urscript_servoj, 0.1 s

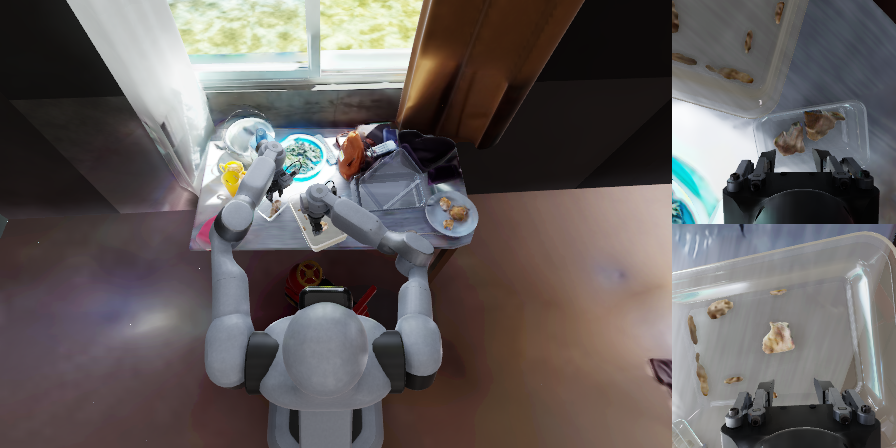R joints 5 80 -41 70 153 37 82, 556 43 39, 10 7 -99, -95 -29 -12, 46. L joints -27 -80 91 -26 -11 -31 69, 695 203 53, 3 9 -100, -68 73 4, 43. Camera -119 0 1317, 48 -3 -88, -2 -100 2
servoj([0.0798, 1.4000, -0.7213, 1.2204, 2.6739, 0.6525, 1.4314]) # right
rq_move(124) # right
servoj([-0.4755, -1.3922, 1.5856, -0.4579, -0.1993, -0.5365, 1.2106]) # left
rq_move(133) # left

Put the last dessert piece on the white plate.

servoj([0.1150, 1.3794, -0.7102, 1.1799, 2.6934, 0.5490, 1.4478]) # right
rq_move(125) # right
servoj([-0.5377, -1.3663, 1.5695, -0.5120, -0.2228, -0.5279, 1.2588]) # left
rq_move(134) # left
